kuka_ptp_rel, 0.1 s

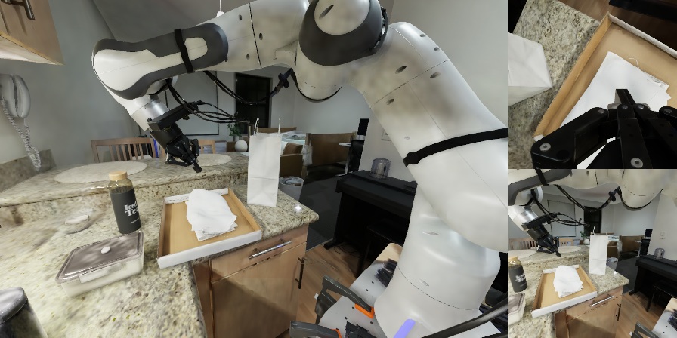R joints 15 36 30 -70 -33 72 24, 537 268 255, -19 -52 -83, -38 82 -43, 0. Camera 11 433 418, 77 -57 -29, -59 -80 2

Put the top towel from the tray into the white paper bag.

PTP_REL {A1 1.62, A2 0.65, A3 -1.21, A4 -0.76, A5 -0.91, A6 1.34, A7 2.87}
GRIP(40.1)
